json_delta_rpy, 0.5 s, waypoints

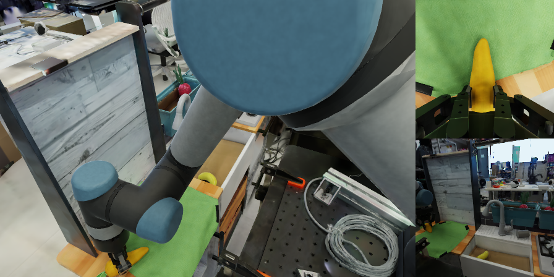R 595 210 24, 3 5 -100, -91 42 0, 25. Camera 259 379 663, 38 -67 -63, -87 -49 0

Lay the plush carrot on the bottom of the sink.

{"arm": {"position": {"x": -0.8, "y": -1.1, "z": 7.7}, "grip": 0.01}}
